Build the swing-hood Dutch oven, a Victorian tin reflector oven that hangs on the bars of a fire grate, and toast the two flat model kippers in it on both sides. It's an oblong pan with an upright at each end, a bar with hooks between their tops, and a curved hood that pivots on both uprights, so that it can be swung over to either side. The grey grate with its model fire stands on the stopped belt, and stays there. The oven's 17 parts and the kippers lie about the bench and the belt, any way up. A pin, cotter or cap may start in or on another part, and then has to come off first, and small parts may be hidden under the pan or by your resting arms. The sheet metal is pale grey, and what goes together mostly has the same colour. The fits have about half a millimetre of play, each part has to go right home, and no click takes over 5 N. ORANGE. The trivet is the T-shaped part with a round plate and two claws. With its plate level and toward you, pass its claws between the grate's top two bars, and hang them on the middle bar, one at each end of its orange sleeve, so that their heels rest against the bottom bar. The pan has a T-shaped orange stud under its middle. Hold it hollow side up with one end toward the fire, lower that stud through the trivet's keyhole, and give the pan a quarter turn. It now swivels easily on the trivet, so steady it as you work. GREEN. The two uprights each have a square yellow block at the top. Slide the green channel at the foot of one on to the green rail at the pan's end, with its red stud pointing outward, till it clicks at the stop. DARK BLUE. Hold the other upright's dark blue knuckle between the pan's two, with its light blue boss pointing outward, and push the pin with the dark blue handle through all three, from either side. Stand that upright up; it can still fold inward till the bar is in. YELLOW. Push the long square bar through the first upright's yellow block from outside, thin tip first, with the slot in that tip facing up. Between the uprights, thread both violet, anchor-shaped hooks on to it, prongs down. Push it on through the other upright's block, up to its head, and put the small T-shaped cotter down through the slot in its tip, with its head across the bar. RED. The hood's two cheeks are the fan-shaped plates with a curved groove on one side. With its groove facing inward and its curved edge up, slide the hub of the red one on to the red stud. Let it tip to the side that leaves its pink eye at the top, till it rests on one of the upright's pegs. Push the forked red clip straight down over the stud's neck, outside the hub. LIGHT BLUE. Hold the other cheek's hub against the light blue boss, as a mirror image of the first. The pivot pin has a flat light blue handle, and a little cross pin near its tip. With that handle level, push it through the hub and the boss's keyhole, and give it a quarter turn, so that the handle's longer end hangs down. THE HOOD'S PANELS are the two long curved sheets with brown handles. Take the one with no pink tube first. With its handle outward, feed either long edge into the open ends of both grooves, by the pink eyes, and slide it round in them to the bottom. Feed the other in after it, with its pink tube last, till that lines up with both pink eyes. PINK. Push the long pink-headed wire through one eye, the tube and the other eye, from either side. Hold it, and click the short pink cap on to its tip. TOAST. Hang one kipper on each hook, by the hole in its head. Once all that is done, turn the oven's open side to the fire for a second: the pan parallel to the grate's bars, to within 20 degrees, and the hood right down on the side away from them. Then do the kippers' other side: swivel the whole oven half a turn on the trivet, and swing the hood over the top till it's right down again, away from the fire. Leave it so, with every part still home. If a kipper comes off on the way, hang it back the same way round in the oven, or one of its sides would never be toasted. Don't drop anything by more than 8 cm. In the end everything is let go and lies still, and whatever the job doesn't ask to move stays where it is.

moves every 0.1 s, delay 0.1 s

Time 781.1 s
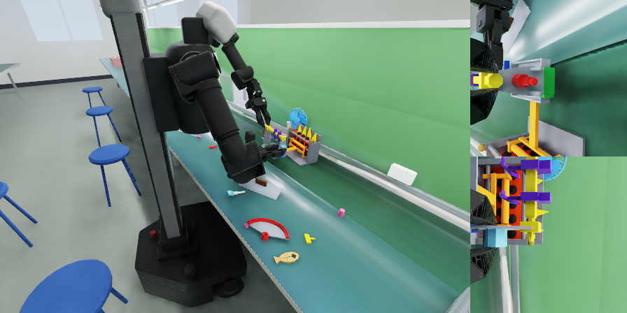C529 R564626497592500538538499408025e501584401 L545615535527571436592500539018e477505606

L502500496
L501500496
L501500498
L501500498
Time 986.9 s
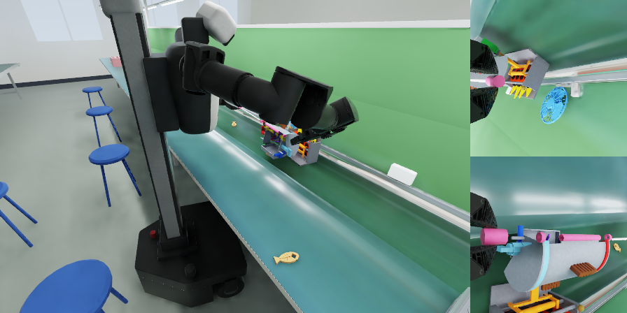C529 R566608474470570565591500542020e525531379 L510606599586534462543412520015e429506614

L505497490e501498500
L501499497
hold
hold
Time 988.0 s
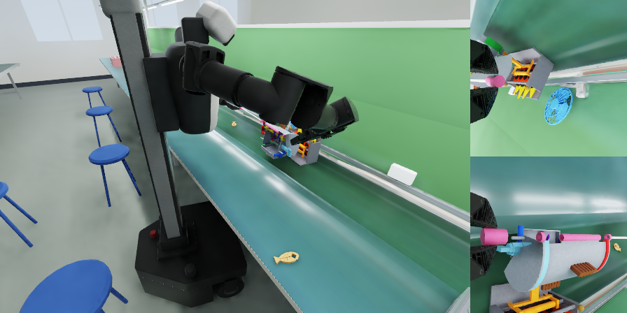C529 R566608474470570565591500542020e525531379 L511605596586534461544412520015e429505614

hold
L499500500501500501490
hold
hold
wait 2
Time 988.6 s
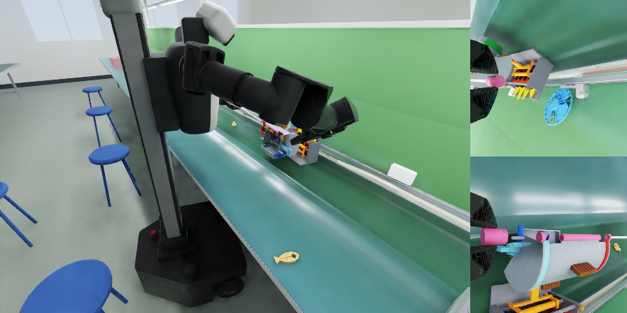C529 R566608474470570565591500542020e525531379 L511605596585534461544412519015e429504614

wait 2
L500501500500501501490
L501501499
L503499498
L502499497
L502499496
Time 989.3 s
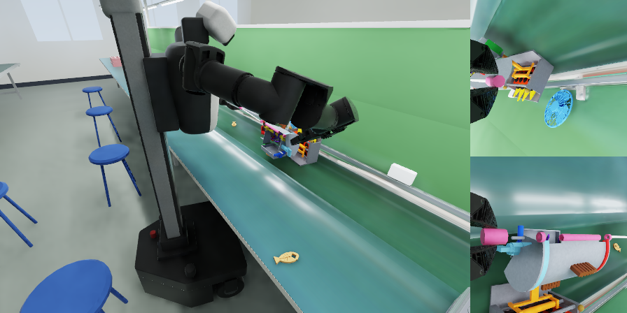C529 R566608474470570565591500542020e525531379 L511605595585535461545413519015e429504614

L502500496
L502499496
L502499496
L503499496
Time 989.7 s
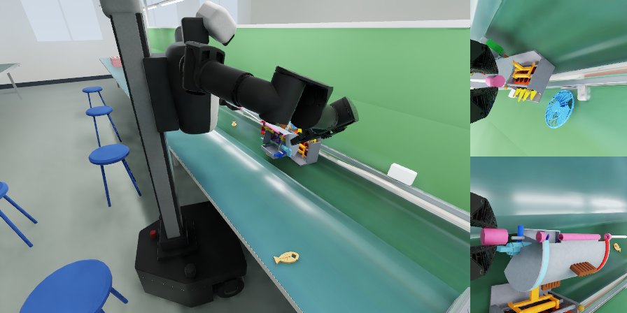C529 R566608474470570565591500542020e525531379 L511605594585535461545413519015e429504614

L503499496
L502499498
Le495501499
Le495501499
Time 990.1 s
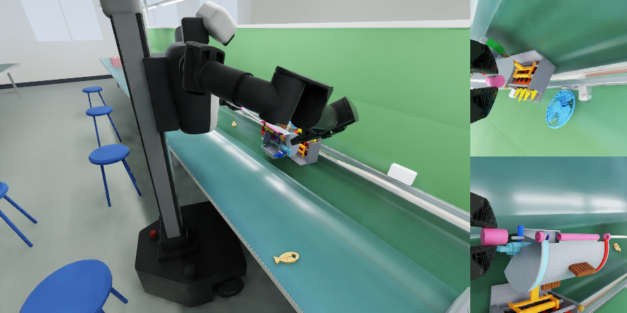C529 R566608474470570565591500542020e525531379 L512605593585535461545413519015e429504614

hold
L502500495500500500508
L504500491
L504500490
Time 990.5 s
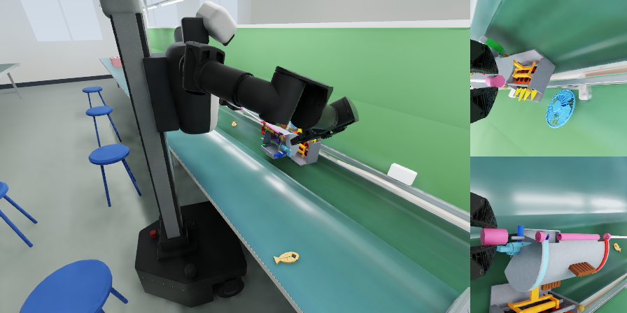C529 R566608474470570565591500542020e525531379 L513605592585535461545413519015e428504614

L504499491
L504499492
L504499493
L504499494
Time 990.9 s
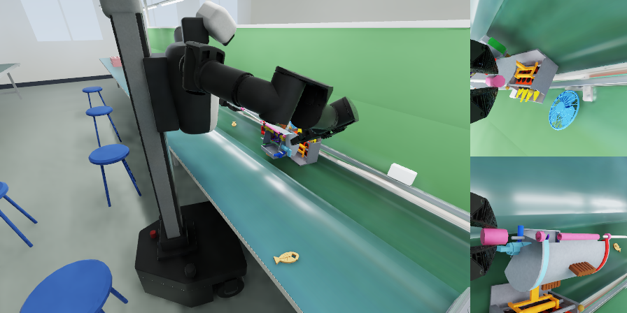C529 R567608474470570565591500542020e525531379 L514606589585536461545413519015e428504614

L503499494
L503499494
L503499495
L503499496
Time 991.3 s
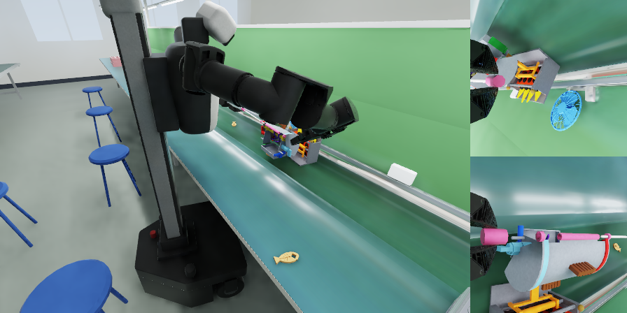C529 R567608474470570565591500542020e525531379 L515605586585536461545413519015e428504614

L503499496e493504499
L503499496e493504499
L502499497
L502500496
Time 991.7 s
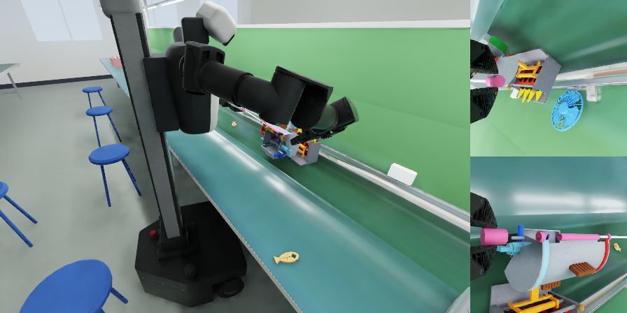C529 R567608474470570565591500542020e525531379 L516605585585536461545413519015e426505614

L502500496
L502500496
L502500496
L502500496
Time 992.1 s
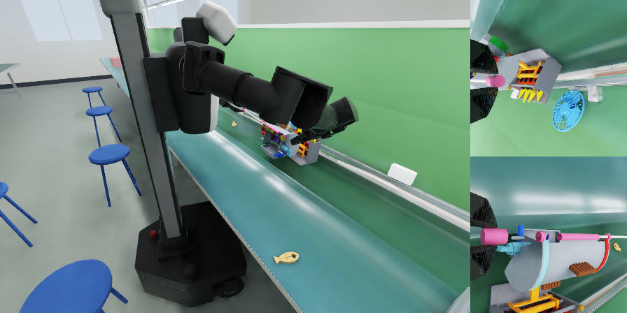C529 R567608474470570565591500542020e525531379 L516605584585536461545413519015e426505614

L502499496
L503499496
L503499496
L502499497
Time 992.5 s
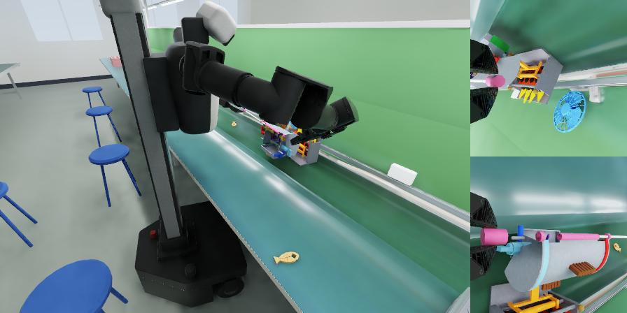C529 R567608474470570565591500542020e525531379 L517605583585536461545413519015e426505614

L501499498e494503499
Le494503499
hold
hold
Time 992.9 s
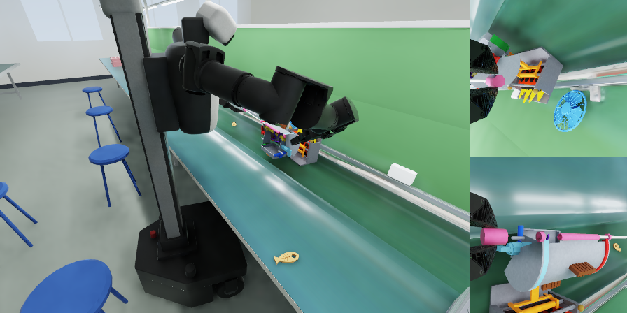C529 R567608474470570565591500542020e525531379 L517605582585536461545413519015e425506614

hold
L503500494
L505500489
L507500486
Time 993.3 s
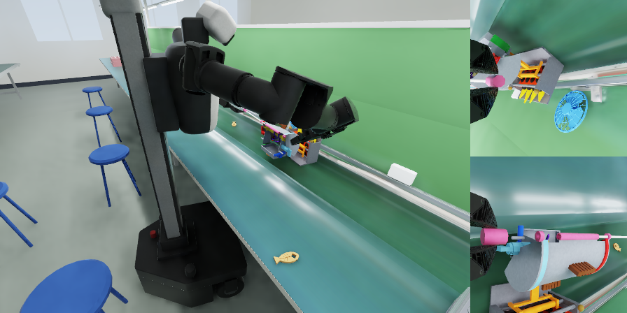C529 R567608474470570565591500542020e525531379 L518605581585536461545413519015e425506614

L506499490
L506499490
L506499488
L507499486
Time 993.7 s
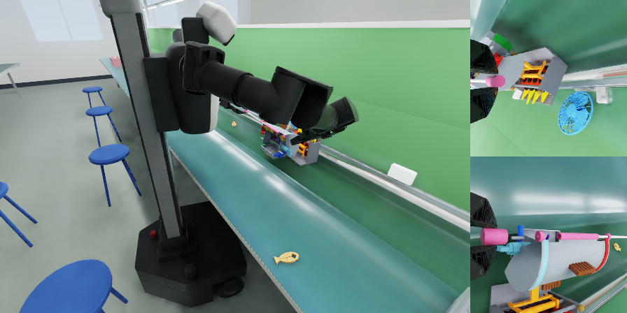C529 R567608474470570565591500542020e525531379 L520606576585536461545413519015e425508614

L507499487
L507499487
L507498486
L507498486
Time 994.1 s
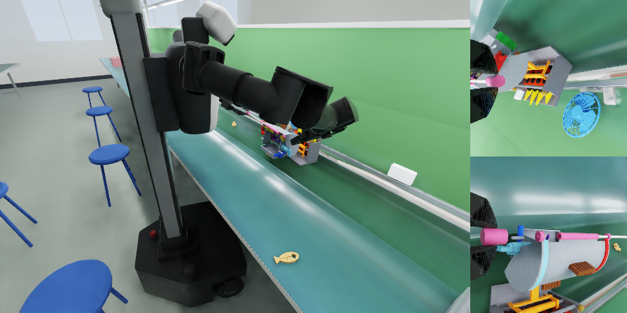C529 R567608474470570565591500542020e525531379 L522606571585536461545413519015e425509614

L507498487e496509500
L507499487e496510501
L507499487
L507499486
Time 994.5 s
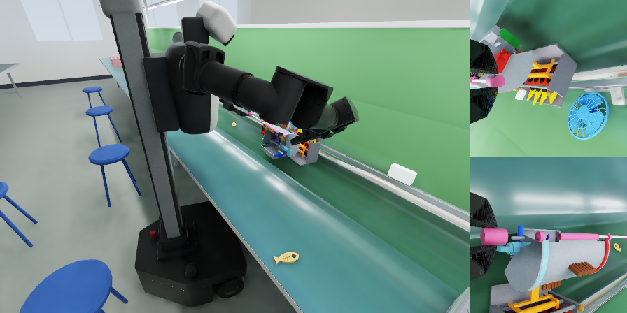C529 R567608474470570565591500542020e525531379 L525606566585536461545413519015e425512615

L507499486
L507499486
L507499486
L507499487
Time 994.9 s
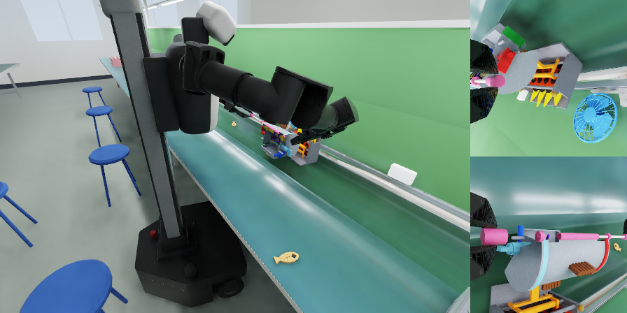C529 R567608474470570565591500542020e525531379 L527606560585536461545413519015e425516615

L507498488
L505498492
L504498493
L505499492
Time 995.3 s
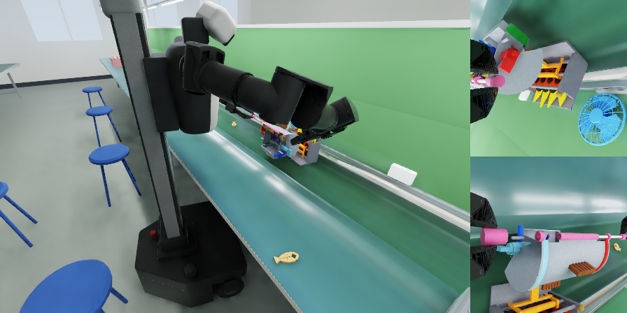C529 R567608474470570565591500542020e525531379 L529606556585536461545413519015e426518616

L505499491
L505499492
L504499493
L504499493
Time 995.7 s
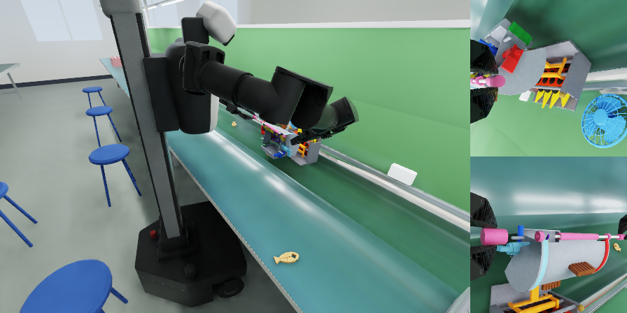C529 R567608474470570565591500542020e525531379 L530606553585536461545413519015e427521616

L503499494
L503498496
L503499496
L503499496
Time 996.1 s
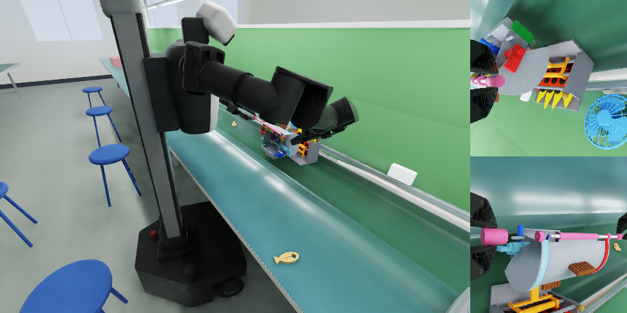C529 R567608474470570565591500542020e525531379 L531606551585536461545413519015e427523616

L503499496
L503499496
L503499496
L502499497
